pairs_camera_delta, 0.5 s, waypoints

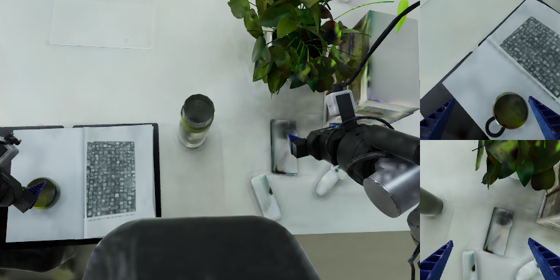R 226 -22 747, -26 -32 91, 95 -23 20, 103. L -411 62 744, 19 -24 95, 76 65 2, 103. Camera 933, 12 -25 -96

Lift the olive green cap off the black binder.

L: position x=-24 y=+73 z=+24 rotation rx=-11.0 ry=-1.0 rz=+8.1
